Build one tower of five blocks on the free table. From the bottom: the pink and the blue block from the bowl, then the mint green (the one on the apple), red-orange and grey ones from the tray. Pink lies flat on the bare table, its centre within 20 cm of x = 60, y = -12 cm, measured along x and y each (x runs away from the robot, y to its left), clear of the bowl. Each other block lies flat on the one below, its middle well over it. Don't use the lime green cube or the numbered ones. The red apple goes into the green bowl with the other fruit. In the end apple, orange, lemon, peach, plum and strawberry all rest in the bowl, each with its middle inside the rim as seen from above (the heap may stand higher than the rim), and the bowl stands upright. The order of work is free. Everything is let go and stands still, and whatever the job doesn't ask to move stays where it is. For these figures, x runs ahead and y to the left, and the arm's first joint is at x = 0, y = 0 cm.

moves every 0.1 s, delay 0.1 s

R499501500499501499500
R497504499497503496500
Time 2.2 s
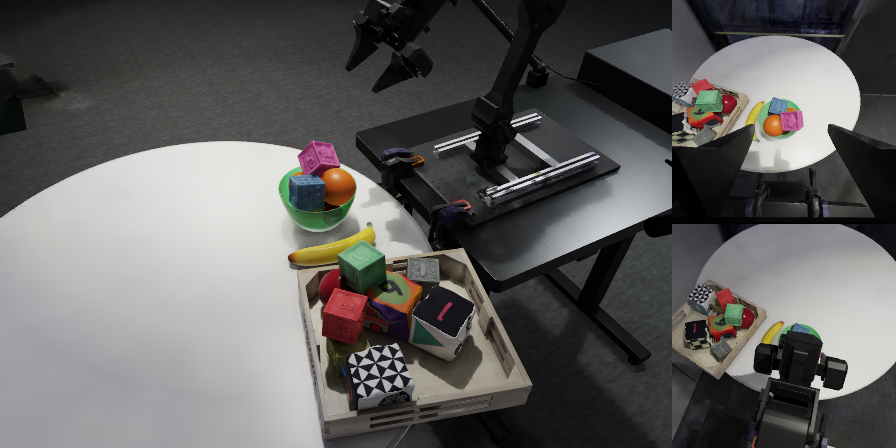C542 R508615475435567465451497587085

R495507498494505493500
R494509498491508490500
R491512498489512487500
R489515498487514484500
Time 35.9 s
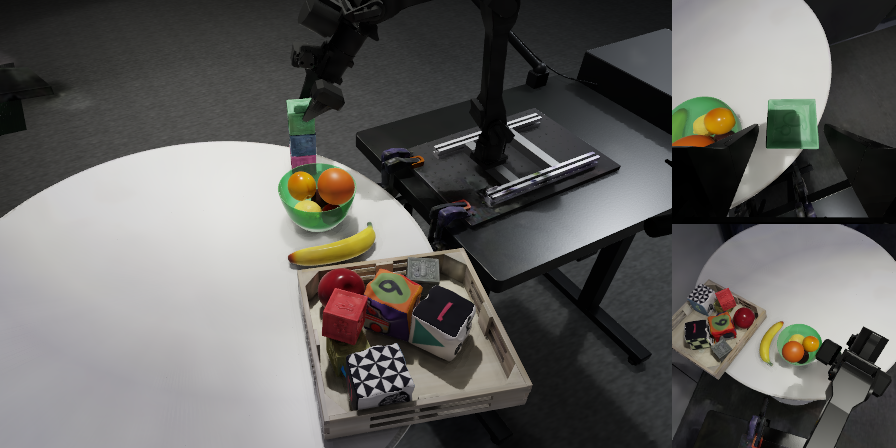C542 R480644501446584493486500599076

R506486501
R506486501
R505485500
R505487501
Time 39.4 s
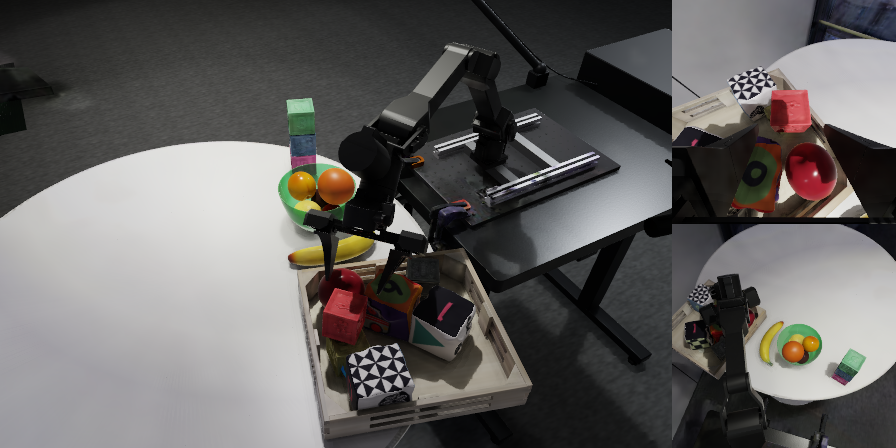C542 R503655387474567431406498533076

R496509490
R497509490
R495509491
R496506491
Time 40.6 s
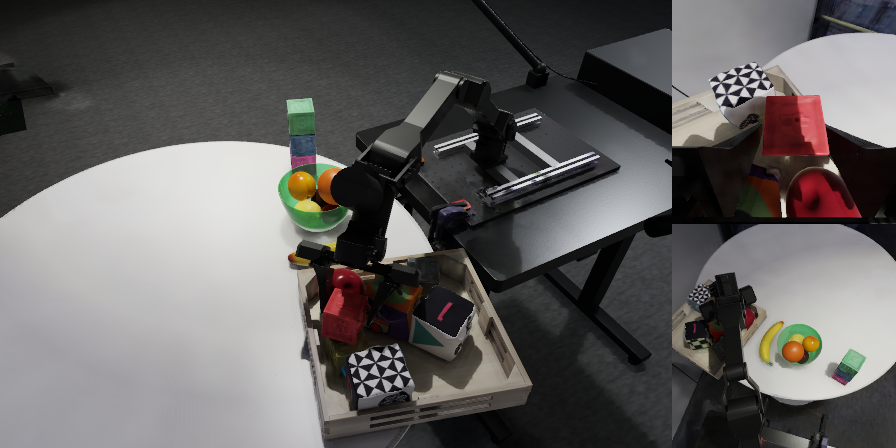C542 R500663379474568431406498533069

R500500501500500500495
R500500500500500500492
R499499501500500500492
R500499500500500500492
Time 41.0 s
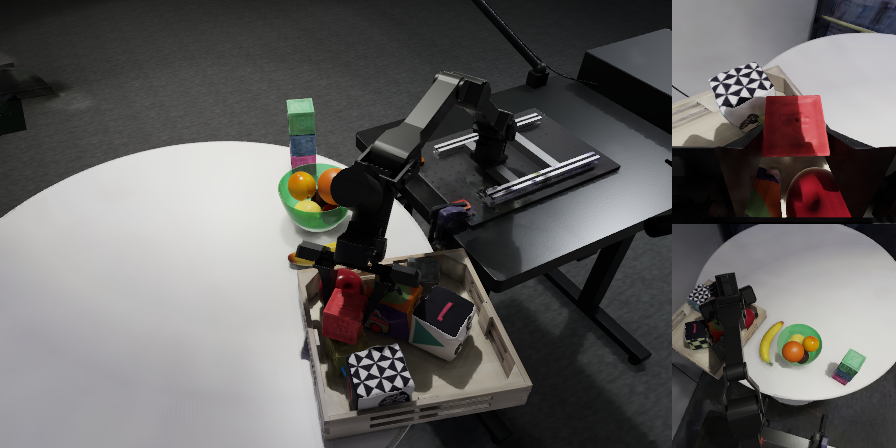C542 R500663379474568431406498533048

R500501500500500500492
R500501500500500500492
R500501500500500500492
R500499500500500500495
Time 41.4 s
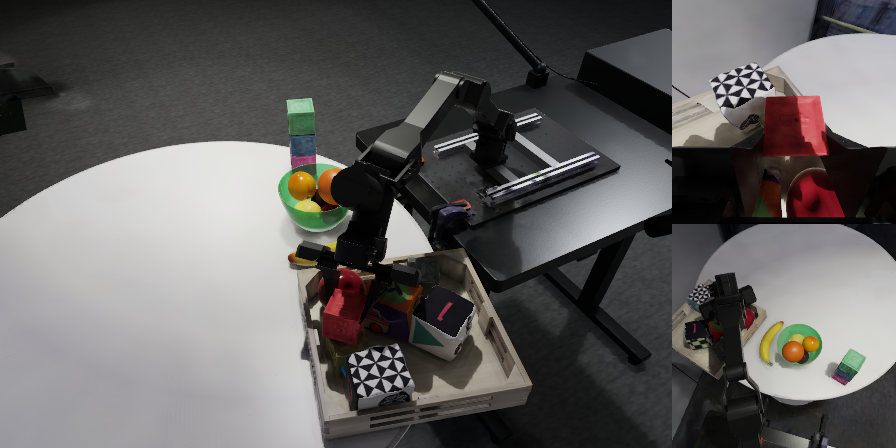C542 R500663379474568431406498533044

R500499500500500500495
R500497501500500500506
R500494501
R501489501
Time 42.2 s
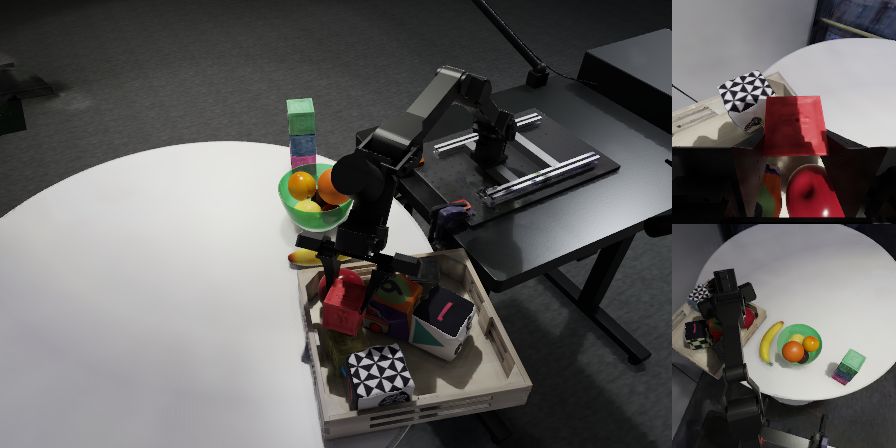C542 R500657380474568431406498533043

R501495500
hold
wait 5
R493498508500502500500
R477491528501508499500
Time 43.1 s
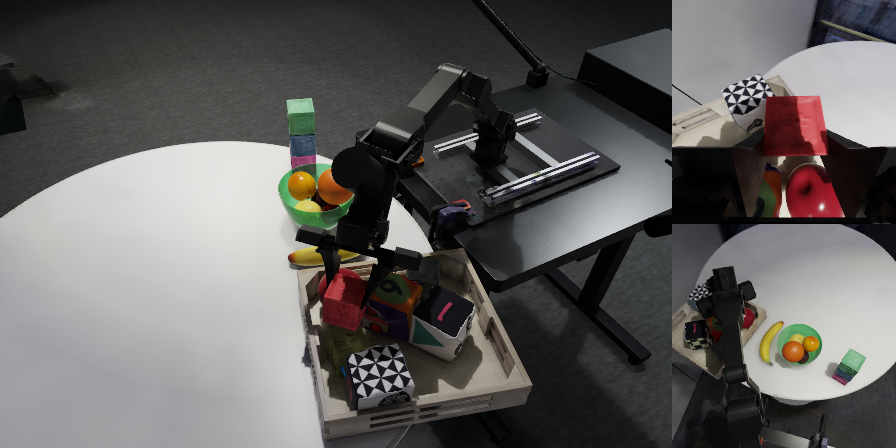C542 R500655381474568431406498534043

R458481557501517498500
R444472587502524498500
R441469612502530498500
R450468630502533497500
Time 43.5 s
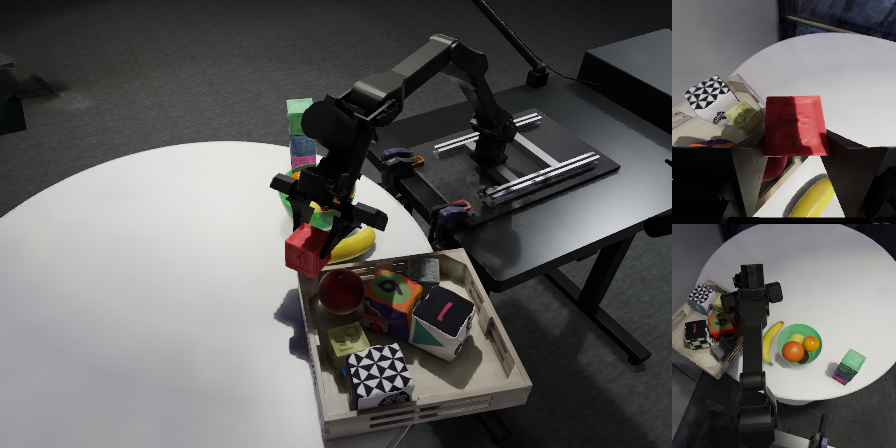C542 R480645412457570444420498559043

R464471641501535497500
R481475643501536497500
R499481635501535497500
R514488620501532497500
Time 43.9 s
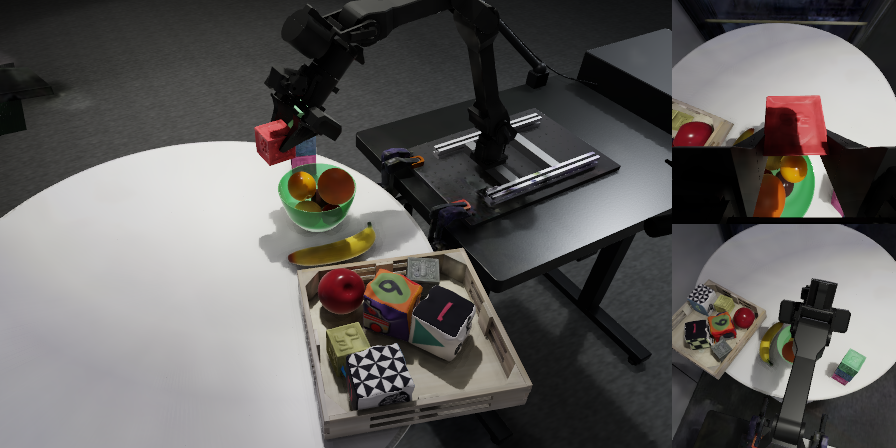C542 R470633469438573472458499591043

R522493599501527498500
R522497572500520499500
R515498542500512499500
R507501516500505499500
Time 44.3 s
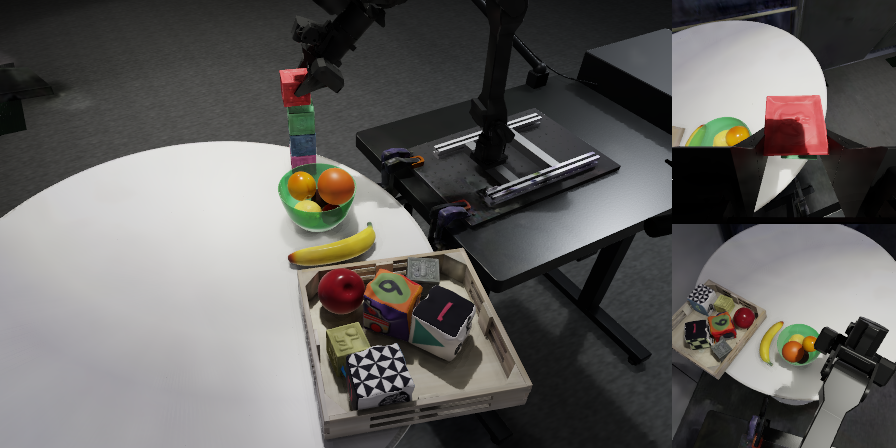C542 R478631500434574492486499599043

R502500502
hold
hold
hold
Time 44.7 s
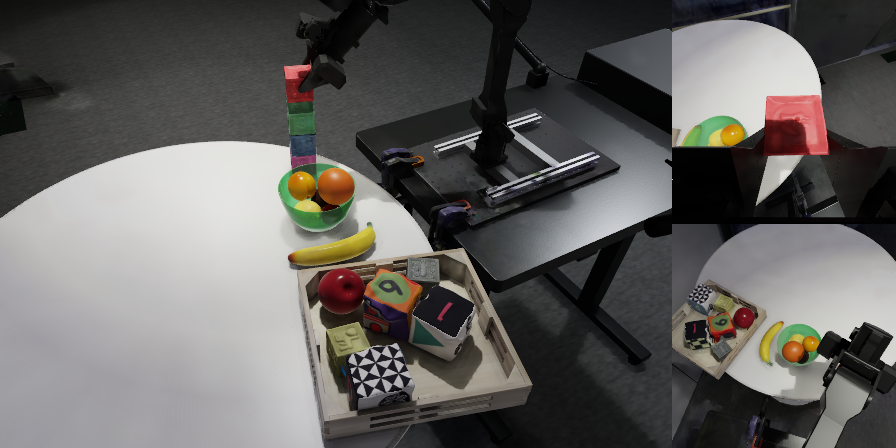C542 R478631501434575492487499599043

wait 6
R500506500
R499512500
R499510500
R499506500
R500505500
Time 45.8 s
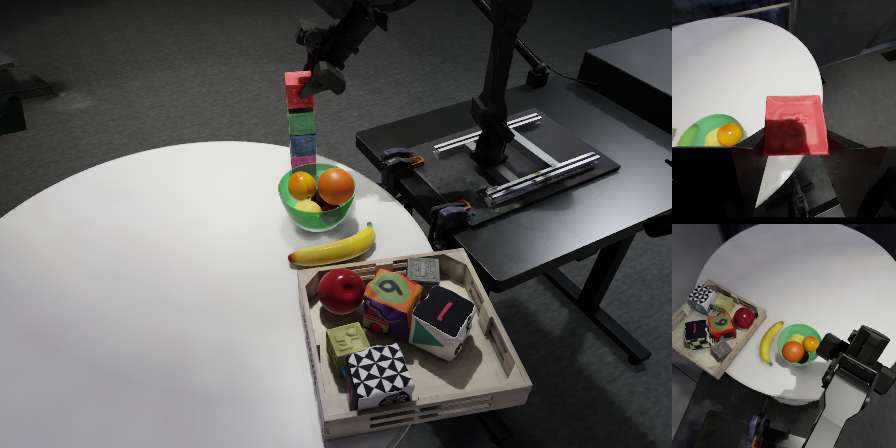C542 R478634501434575493487499599043

R500505501
R500505500
R500502500
R500502500
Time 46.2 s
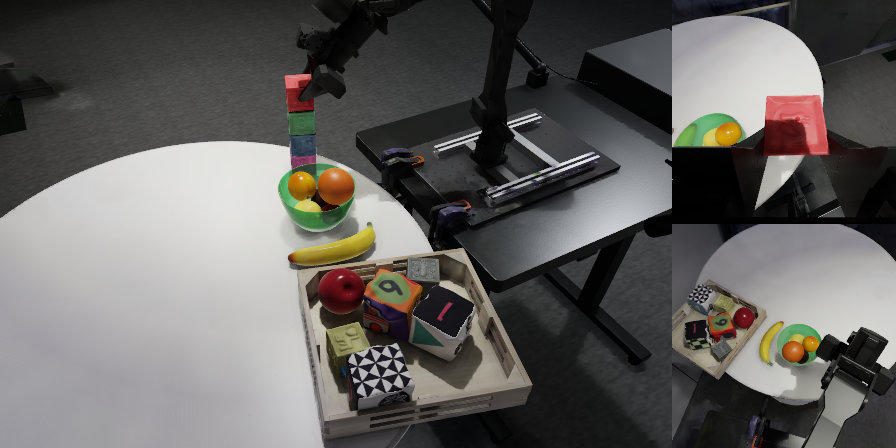C542 R478636501434575492487499599043

R500501500500499500524
R500500500500499500524
R500500500500500500514
hold
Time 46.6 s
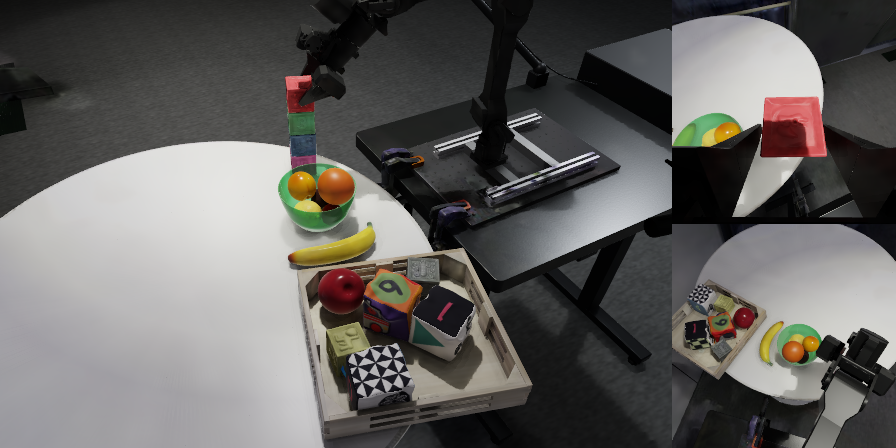C542 R478636501434575492487499599068

hold
hold
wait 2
R505498501500500500508
R509496501500500500508
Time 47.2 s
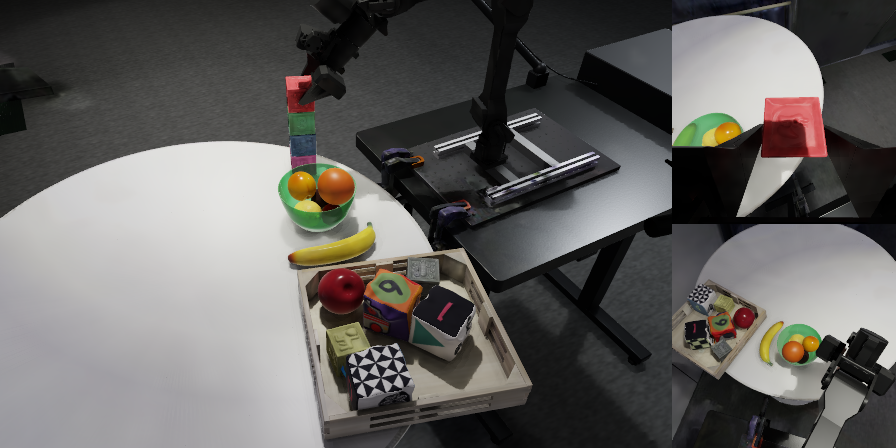C542 R478636501434575492487499599066

R513497502
R514497501
R513497502
R512497502
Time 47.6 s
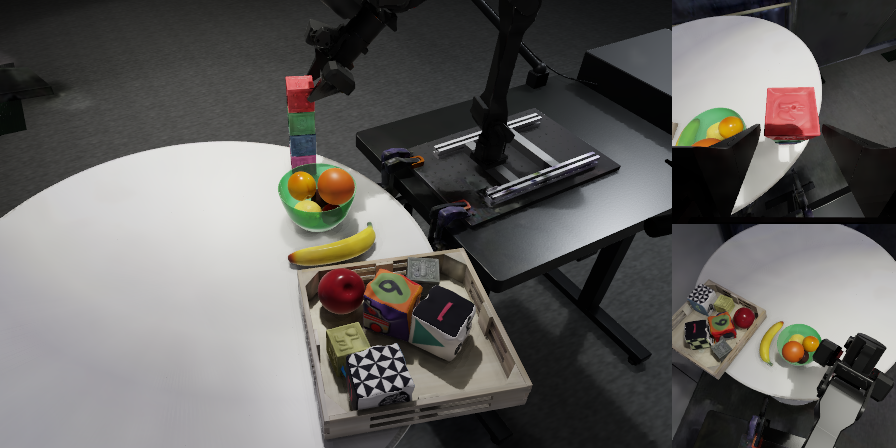C542 R483634502434574492487499599072

R511497501
R510497502
R509498501
R509499502
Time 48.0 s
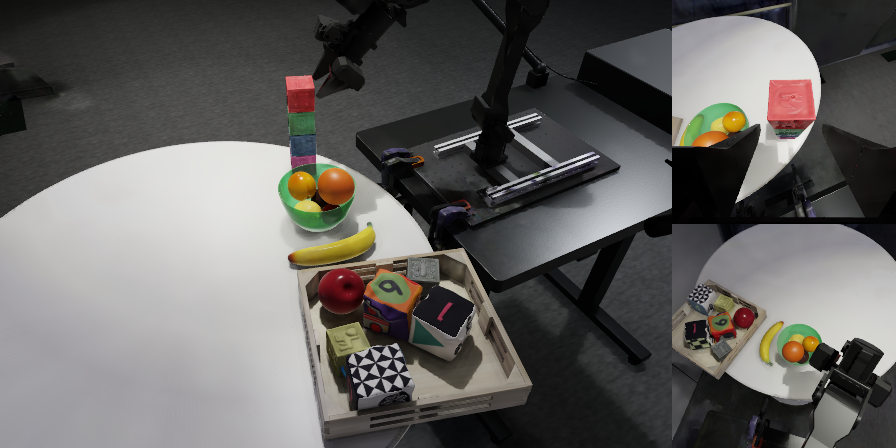C542 R488632502434574492487499599072

R508498501
R507499501
R505500501
R505500501
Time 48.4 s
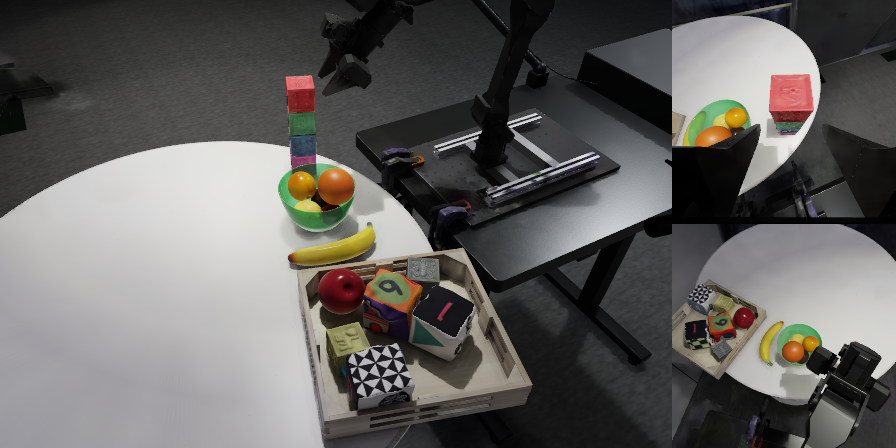C542 R490631502434574492487499599072

R505498500
R505499501
R505499501
R504499501
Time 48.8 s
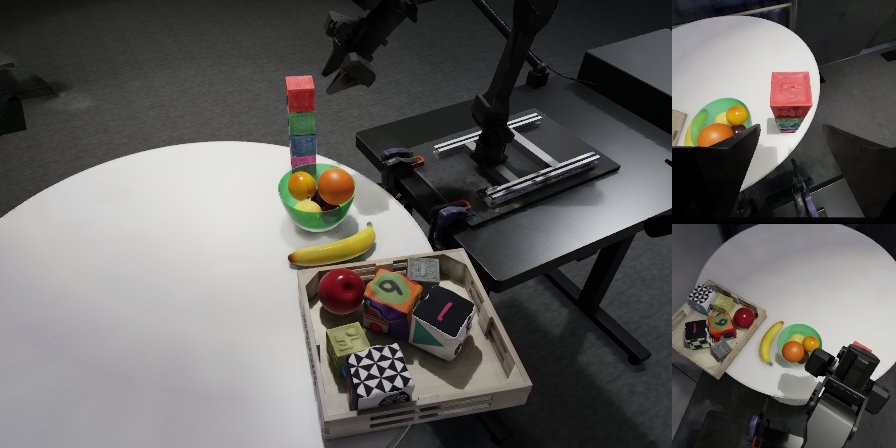C542 R492631502434574492487499599072

R504499501
R504500501
R505499501
R505499501
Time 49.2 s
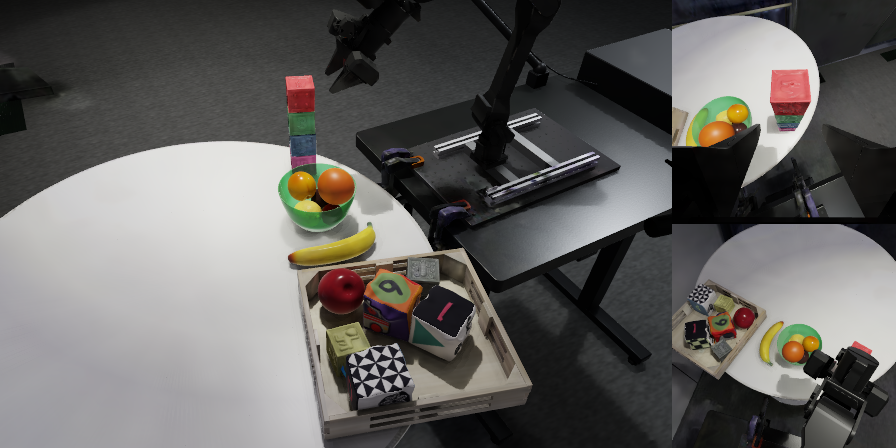C542 R494630503434574492487499599072

R504499501
R504500500
R504499501
R503500501
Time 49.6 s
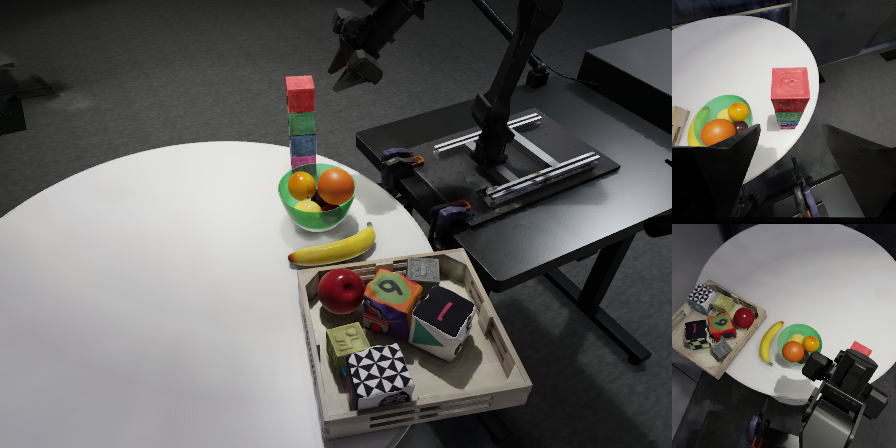C542 R495630503434574492487499599072

hold
hold
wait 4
R499502494500498499500
R497506476500491499500
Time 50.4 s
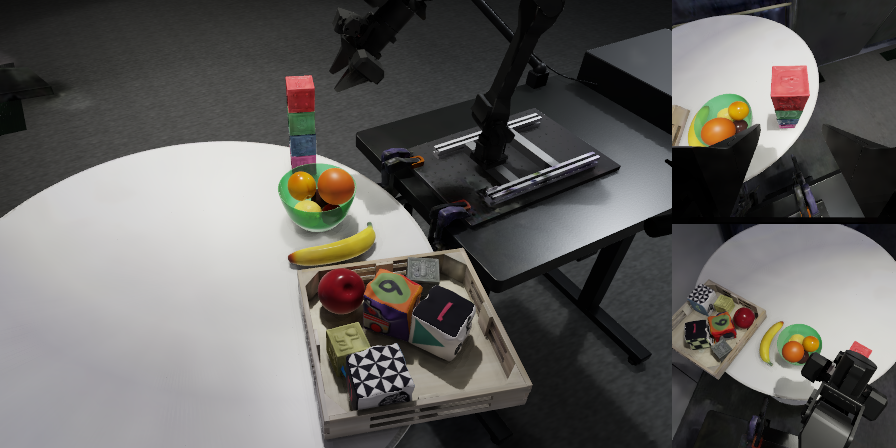C542 R496630502434575492486499599072

R497512451501481498500
R500519429502473498500
R508524411503467498500
R520529399503462497500
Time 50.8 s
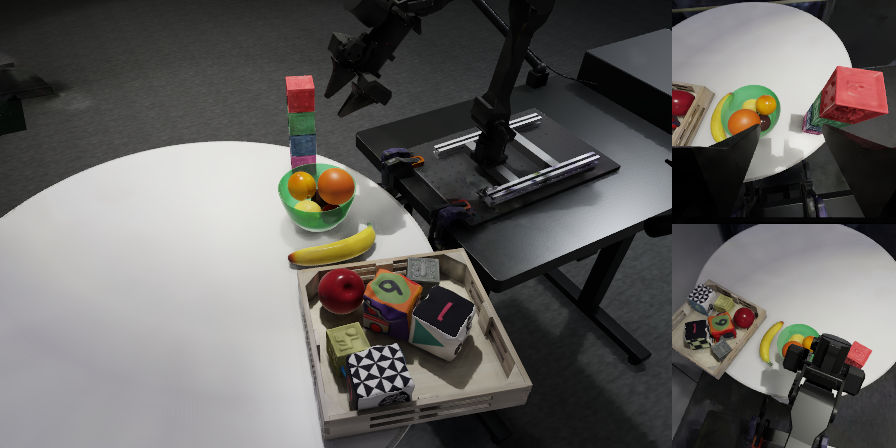C542 R496635481440577476460498592072

R535532394503459497500
R548534397502459498500
R559533405502461499500
R564531418502464499500
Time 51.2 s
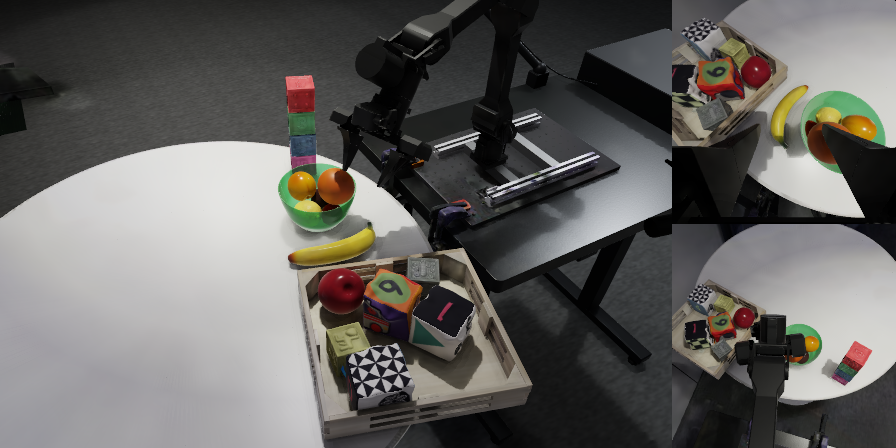C542 R511649440464579451418498557072

R562528435502469499500
R551522454501476499500
R531513474500486500500
R512504490500495500500
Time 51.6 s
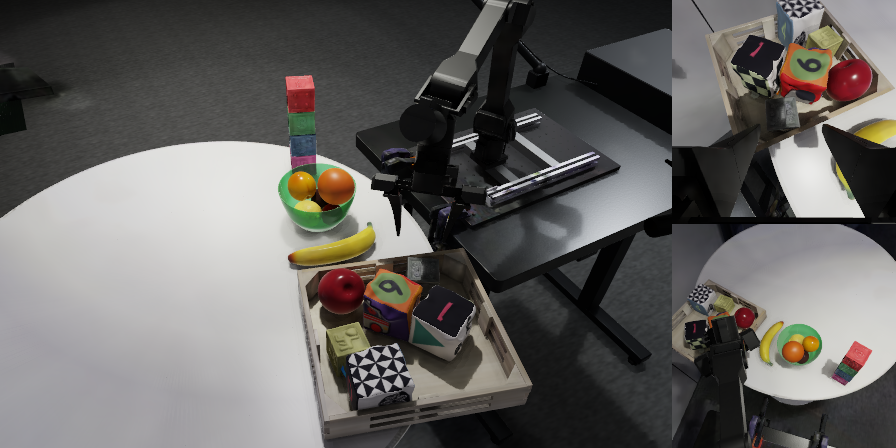C542 R535660416488581442402499519072

R502501498
hold
hold
hold
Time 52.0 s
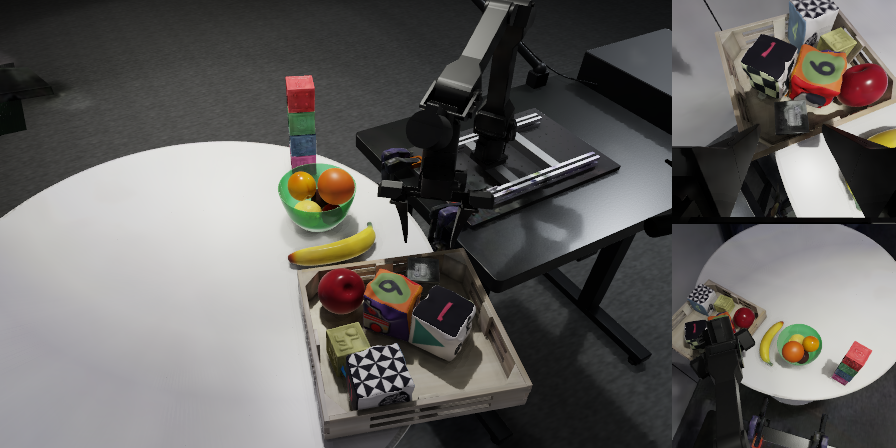C542 R536660415489581443402499518072

R498505497500498500500
R496510494500496501500
R497510493500495501500
R498510492500497500500
R499510491
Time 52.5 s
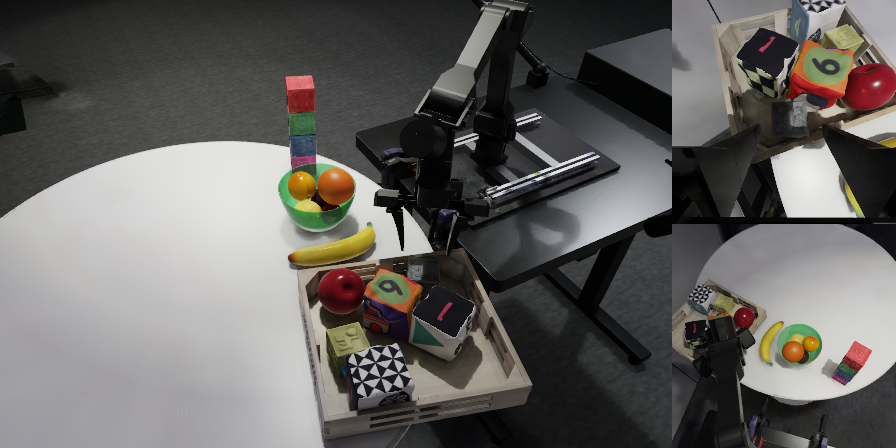C542 R534664413491581442401498513072

R499510492
R498510492499499500505
R499511491
R499511492
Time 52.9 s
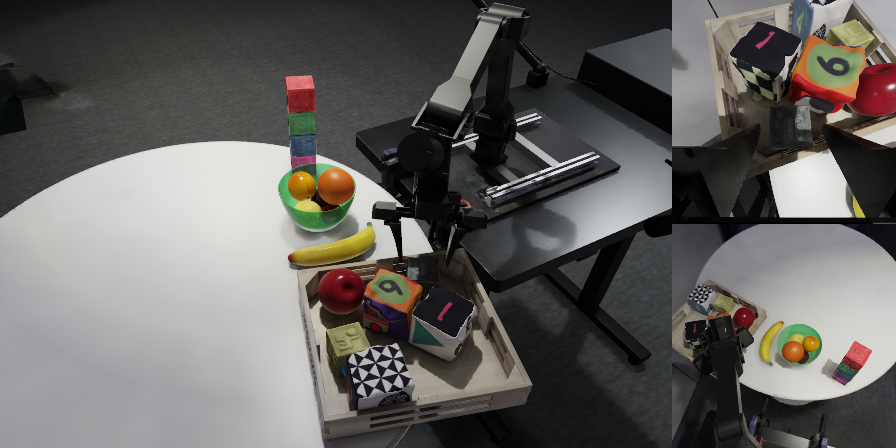C542 R534668410491581442401499513076

R500508493
R499507494
R500505496500500500495
R499503498500500500495
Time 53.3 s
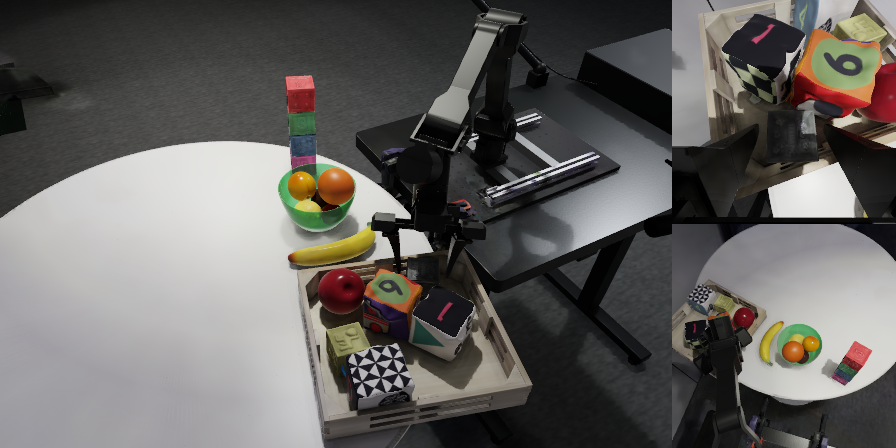C542 R534671408492581442401499512074

R500501499500500500492
R500501499500500500492
R500499499500500500492
R500500500500500500492
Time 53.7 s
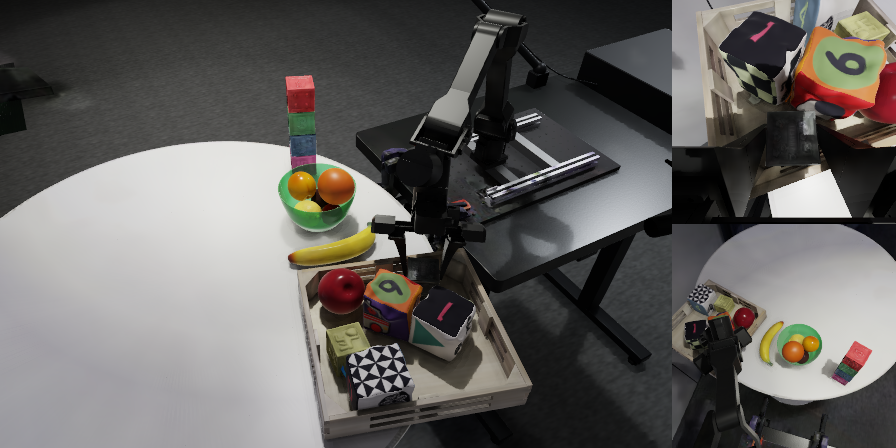C542 R534672407492581442401499513059

R500500500500500500492
R500500500500500500492
R500500500500500500492
R500499500500500500492
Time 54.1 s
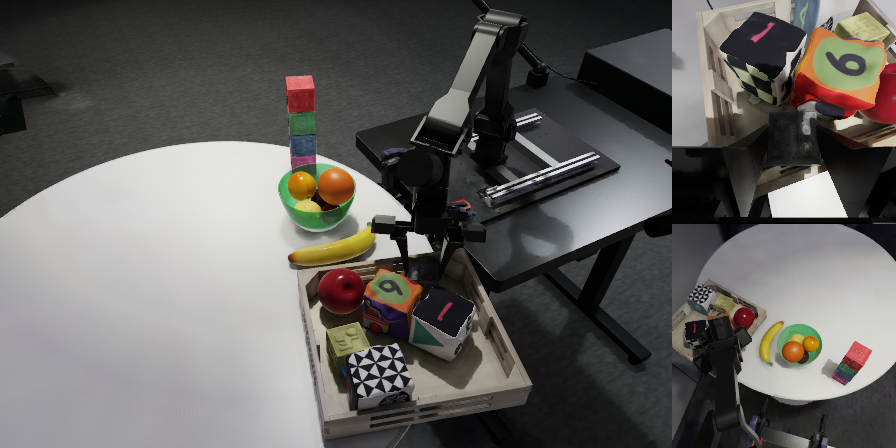C542 R534672407492581442401499512043

R501500500500500500492
R500500500500500500495
R499500500500500500495
R500497500500500500506
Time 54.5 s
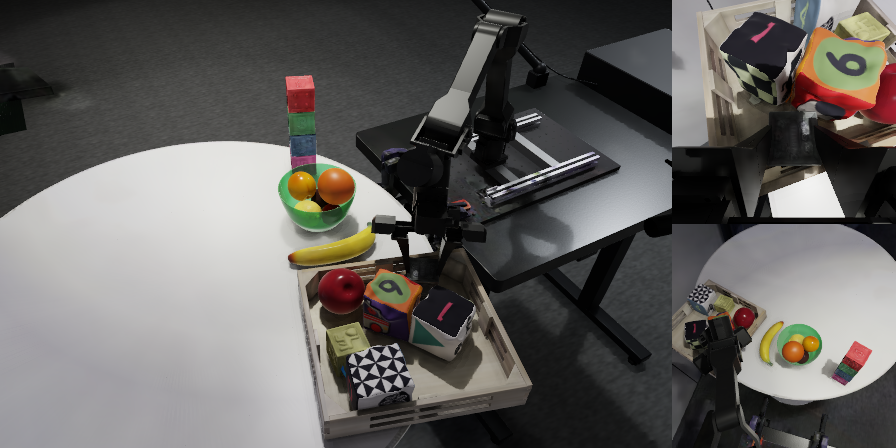C542 R534672407492581442401499512042

R500494500
R501489499
R501485498
R501487499
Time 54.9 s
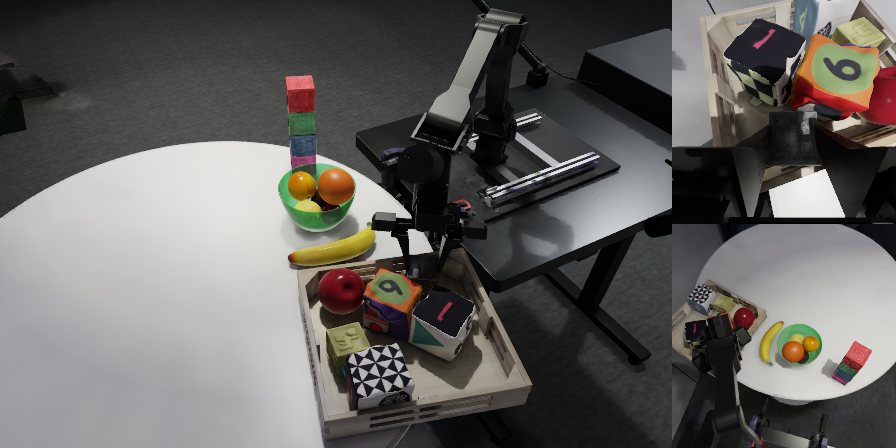C542 R534668407492581442401499513042

R502488499
R502486499
R502485499
R501484499
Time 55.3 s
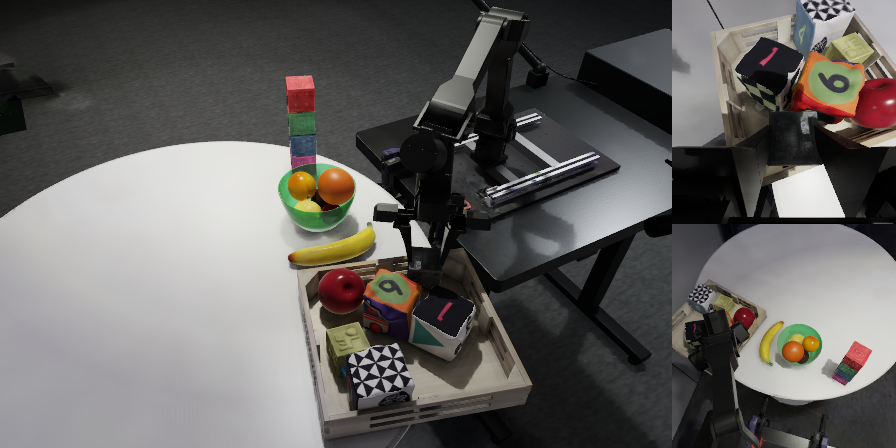C542 R534663407492581442401499512042

R502485499
R501486500
R501489499
R501488499
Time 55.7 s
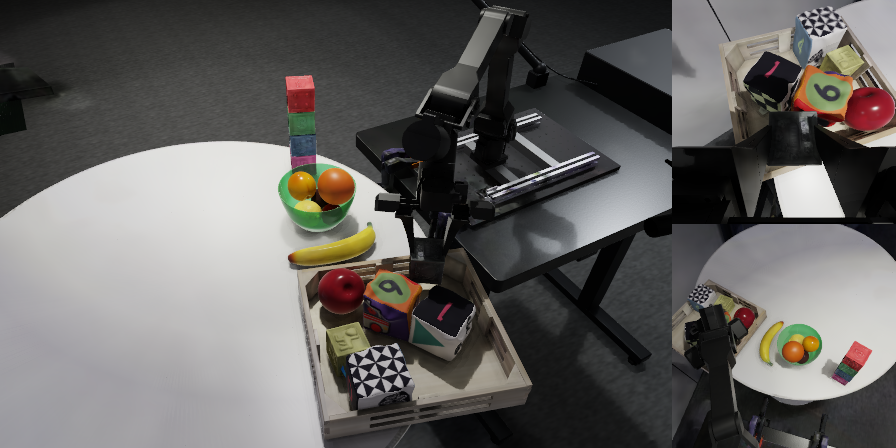C542 R534658406492581442401499513042

R501487499
R500485500
R501487500
R502493500
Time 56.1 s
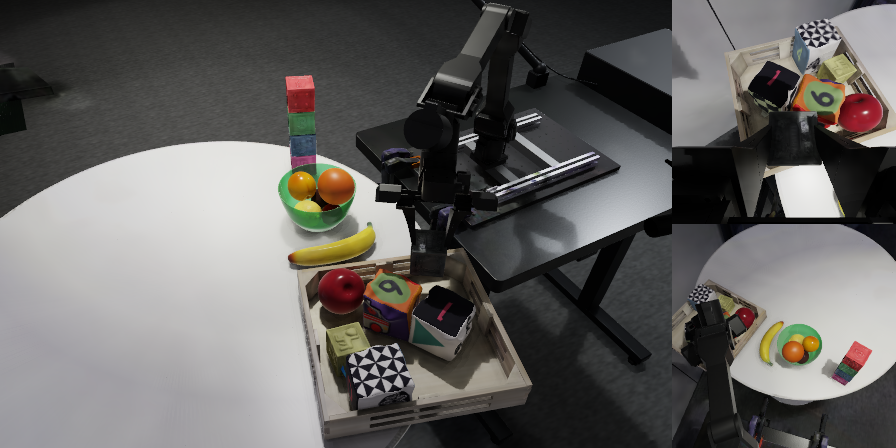C542 R535653406492581442401499513042

R501498499
hold
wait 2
R492496503500503500500
R472488514500510500500
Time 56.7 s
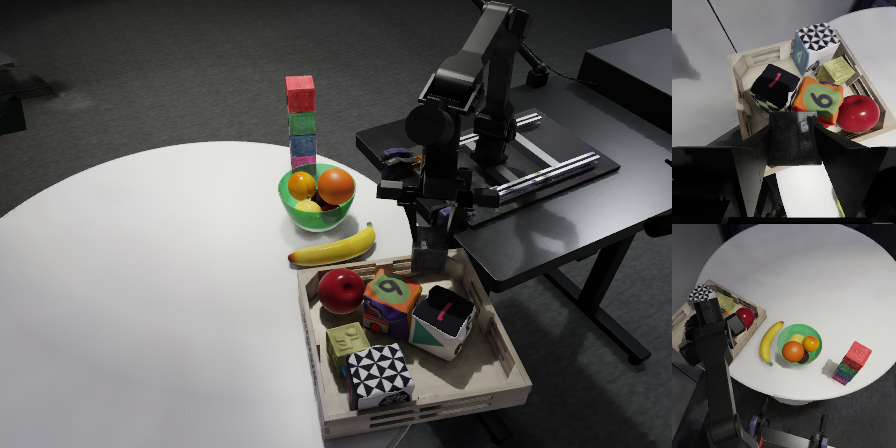C542 R534651406491581442401499513042

R446477530500519500500
R425467550500528500500
R414458570500535500500
R414455590500539500500
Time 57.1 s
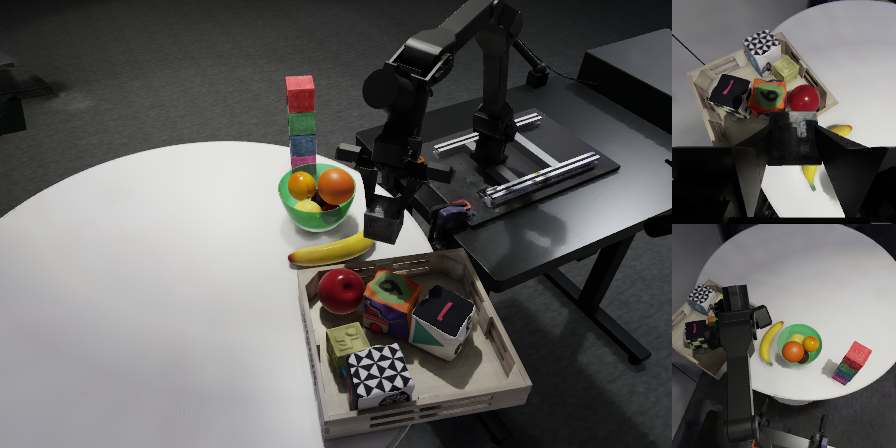C542 R511642420475581447409499541042

R422451606499542501500
R437452616499543501500
R455454619499541501500
R473459612499538501500
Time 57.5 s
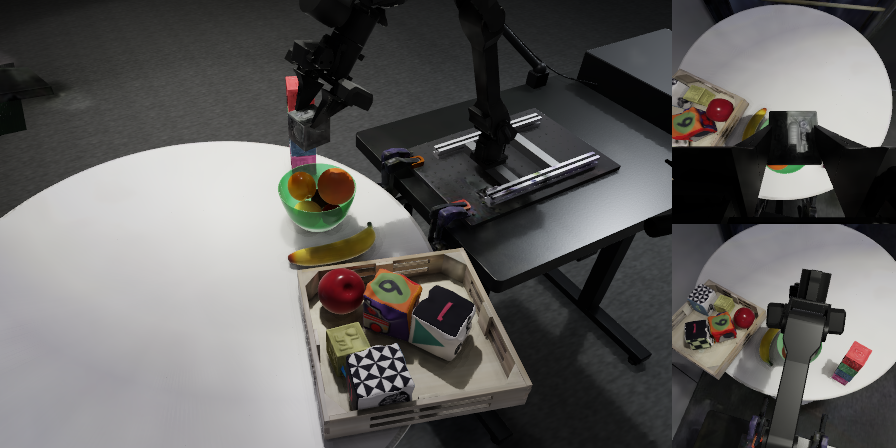C542 R481622463449580470447498585042

R488466596499532501500
R497475573499524501500
R501486544500514501500
R501495517500506500500
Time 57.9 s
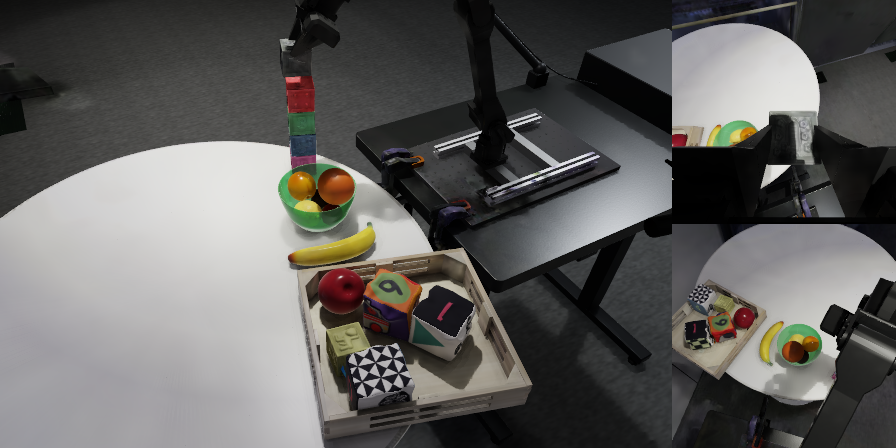C542 R476610498440579493485498599042

hold
hold
hold
hold
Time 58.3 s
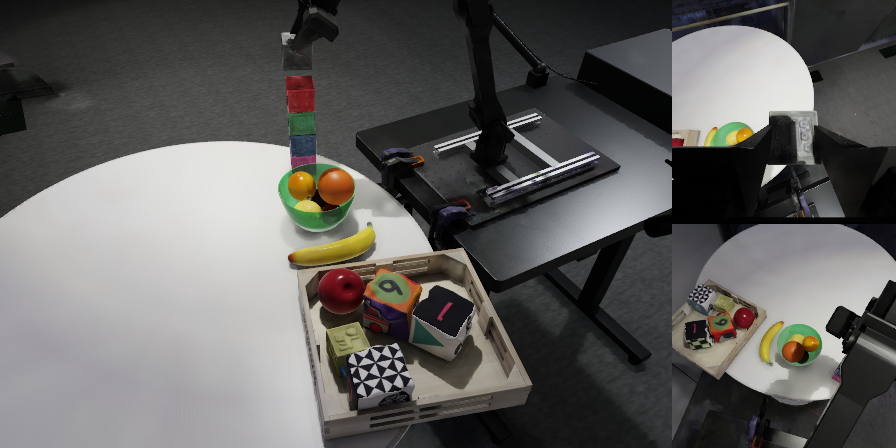C542 R476609501440579494488498599042

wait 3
R500506500500500499500
R500511499500499498500
R500512499
R500512500500499498500
R500513500
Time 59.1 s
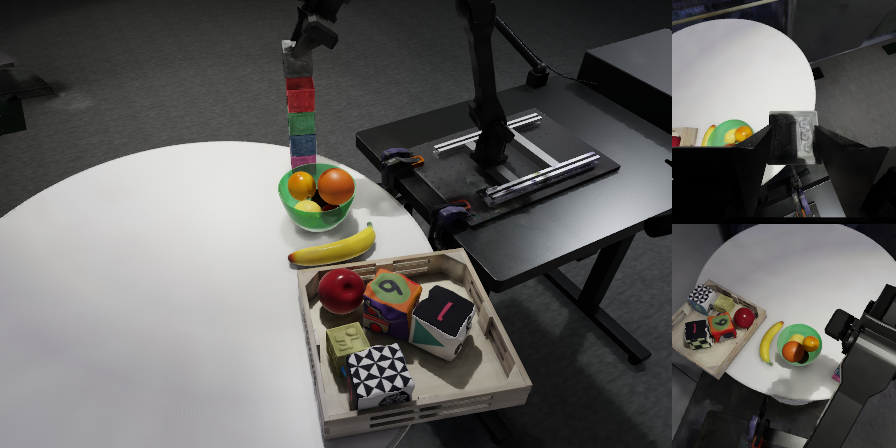C542 R476613500442581494487498599042

R500511500
R500509500
R500506500
R499505500
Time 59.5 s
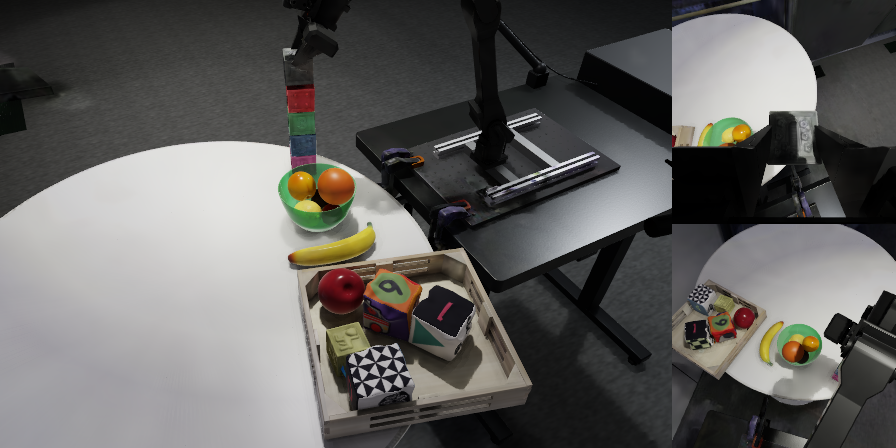C542 R476617501442581494487498599042

R499503500
R500502500
hold
R500501499500500500524
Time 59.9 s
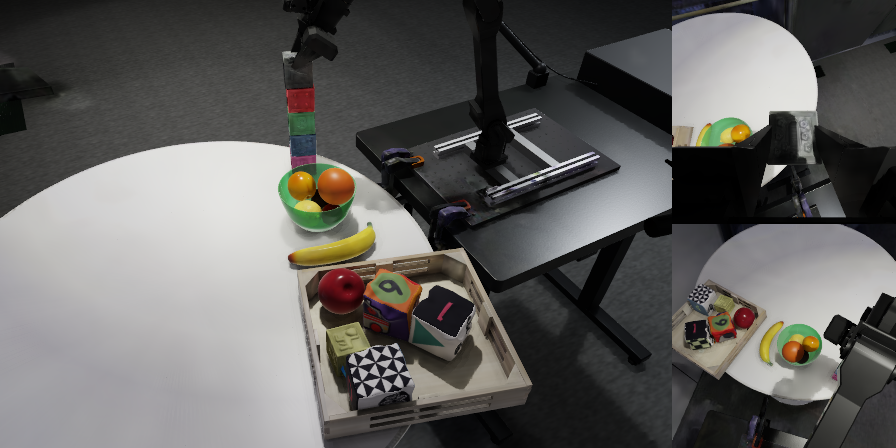C542 R476618501442581494487498599042

R500500500500500500524
R500500500500500500514
hold
hold
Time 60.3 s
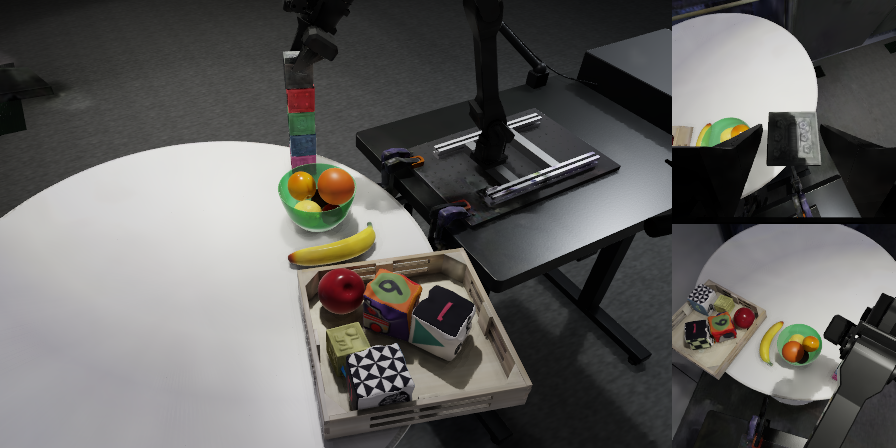C542 R476618501442581494487498599064

hold
hold
hold
R503496501500500500522
R506493501500500500522
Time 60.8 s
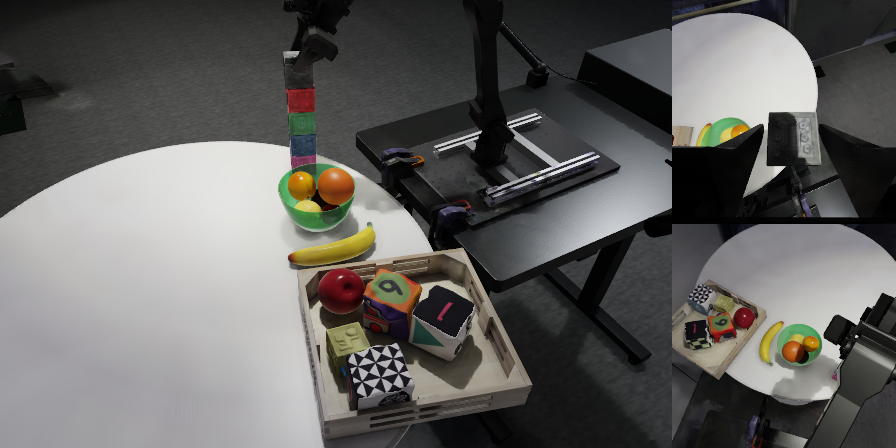C542 R476618501442581494487498599076

R508490500500500500511
R509488498
R510488499
R508490498
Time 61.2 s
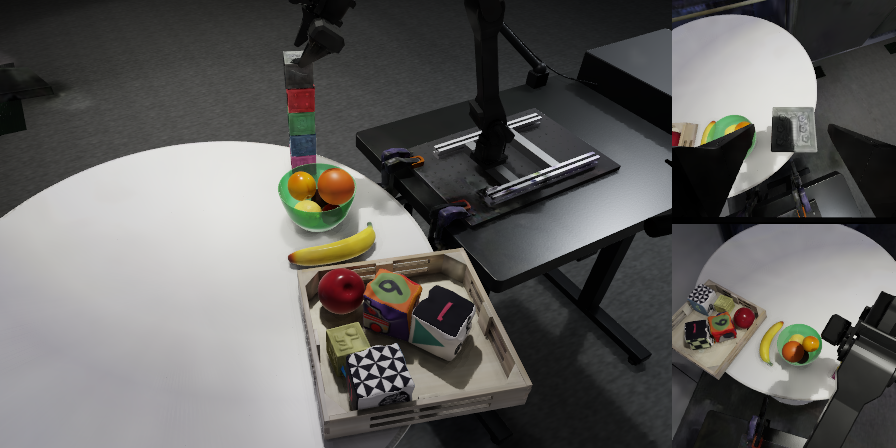C542 R480613500442581493486498599086

R508491496
R508491495
R508491494
R506493494
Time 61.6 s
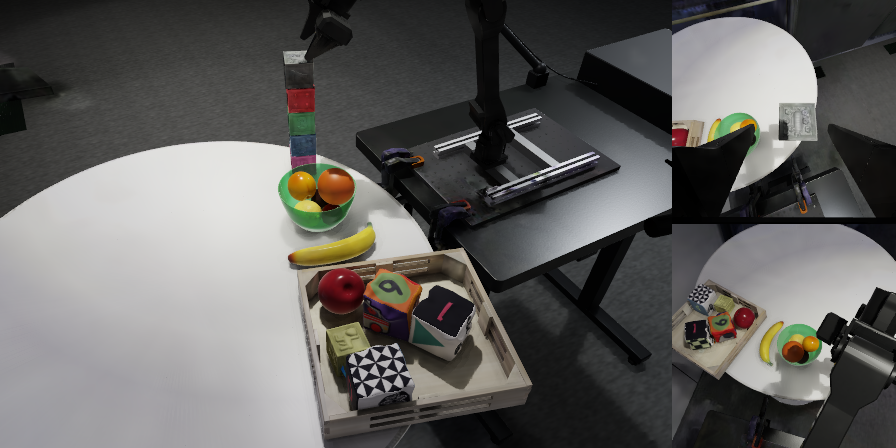C542 R483609498442581493486498599086

R504496494
R503498495
R502498494
R502498495
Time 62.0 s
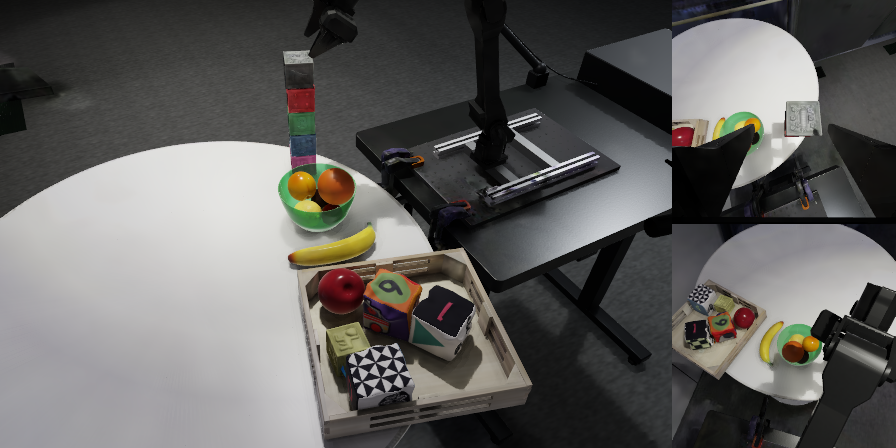C542 R484608496442581493486498599086

R502498496
R502499498
R501500498
R500500497
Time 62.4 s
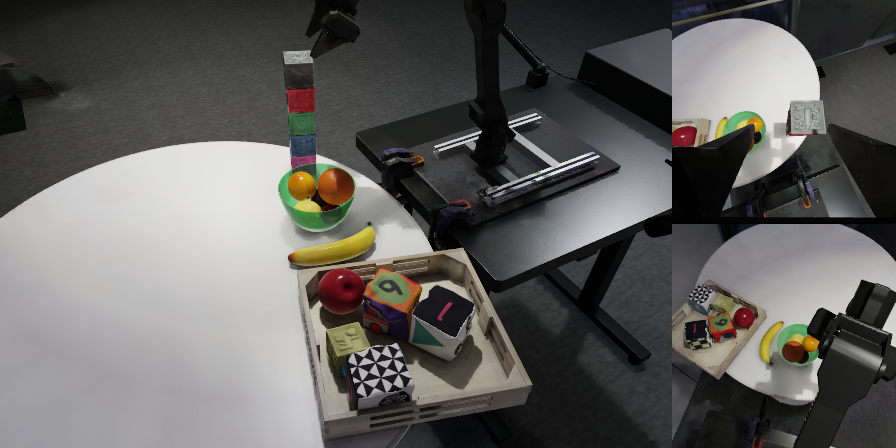C542 R485607495442581494486498599086

R501499496
R501500496
R500501496
R500500496
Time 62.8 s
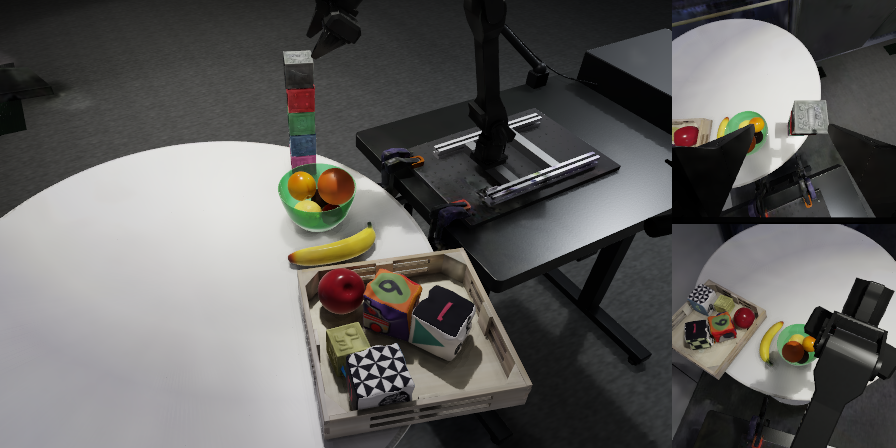C542 R485607493442581494486498599086

R501499496
R501499495
R501500496
R500501496
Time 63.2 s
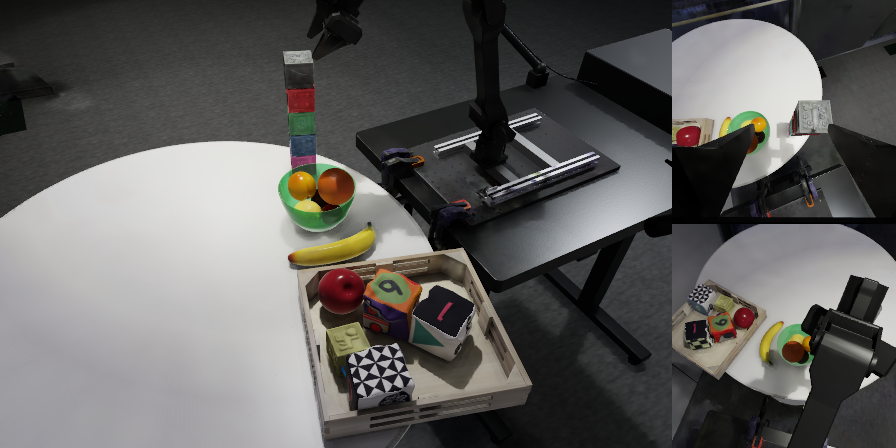C542 R486607491442581494486498599086

R500500497
hold
hold
hold
